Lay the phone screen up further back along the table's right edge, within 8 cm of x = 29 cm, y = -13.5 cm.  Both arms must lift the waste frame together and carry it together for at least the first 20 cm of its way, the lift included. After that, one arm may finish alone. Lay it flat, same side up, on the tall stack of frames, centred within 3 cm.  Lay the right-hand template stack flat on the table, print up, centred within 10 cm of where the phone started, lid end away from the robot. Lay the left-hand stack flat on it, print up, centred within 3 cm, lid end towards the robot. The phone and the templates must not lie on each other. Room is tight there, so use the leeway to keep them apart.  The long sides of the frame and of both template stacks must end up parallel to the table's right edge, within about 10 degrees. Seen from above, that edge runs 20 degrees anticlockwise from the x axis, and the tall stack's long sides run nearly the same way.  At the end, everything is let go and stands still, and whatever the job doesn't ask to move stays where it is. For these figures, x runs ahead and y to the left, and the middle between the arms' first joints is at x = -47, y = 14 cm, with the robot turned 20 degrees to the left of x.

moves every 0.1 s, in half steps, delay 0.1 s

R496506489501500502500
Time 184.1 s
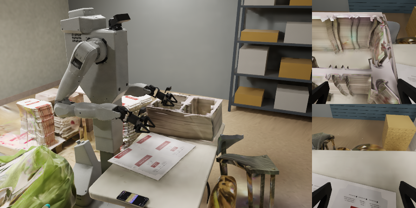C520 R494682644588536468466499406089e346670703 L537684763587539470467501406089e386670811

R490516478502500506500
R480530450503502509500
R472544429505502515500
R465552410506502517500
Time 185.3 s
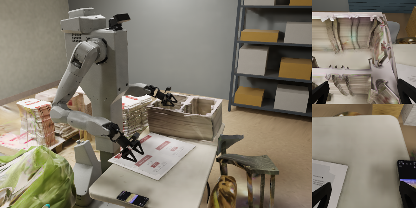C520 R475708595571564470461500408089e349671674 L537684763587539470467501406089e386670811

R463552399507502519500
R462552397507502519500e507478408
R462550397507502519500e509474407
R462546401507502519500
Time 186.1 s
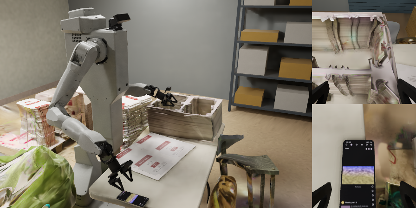C520 R463724561555579473457499410089e354665648 L537684763587539470467501406089e386670811

R500506500e495490485
R496504499
R495502498
R496502499
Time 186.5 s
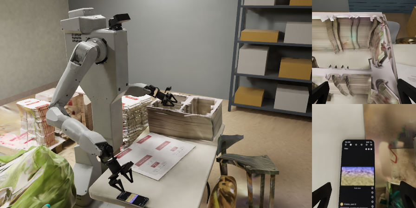C520 R463725561555580475458500409089e354664646 L537684763587539470467501406089e386670811

R496502499
R496502499
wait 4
R503510503501500502500
R504520505501500504500
R509544514503500509500
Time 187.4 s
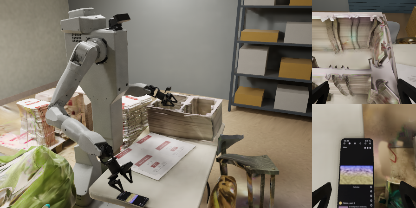C520 R463727561554581475458500409089e355664646 L537684763587539470467501406089e386670811

R515558518507500512500
R513542512505500509500
R513530502502500506500e518500485
R514530497e520498484
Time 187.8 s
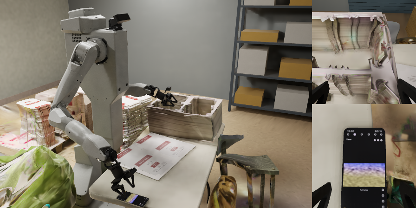C520 R465736564548585478458500409089e359665645 L537684763587539470467501406089e386670811

R512534498501500504500
R512522498
R514516497
R512516498
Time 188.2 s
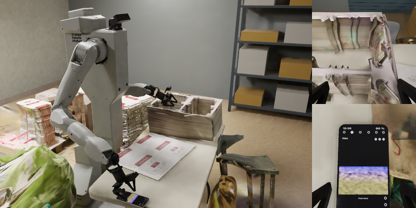C520 R467742563547585478458500409089e362665643 L537684763587539470467501406089e386670811

R511516500
R510514498
R508510499e506496487
R509510501e506494487
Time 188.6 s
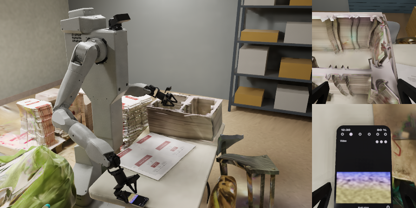C520 R468745563547585478457500410089e364665643 L537684763587539470467501406089e386670811

R508508497
R505506490
R504504492499500503474
R502502499501500502474
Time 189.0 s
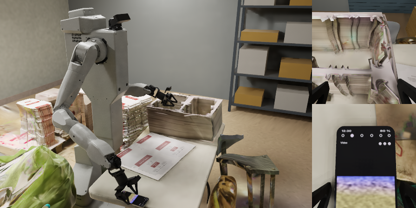C520 R470746563547585479458501409077e365665641 L537684763587539470467501406089e386670811

R500502500499500503487
R500502500501500502487
R497502499501500502487
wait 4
R498490501
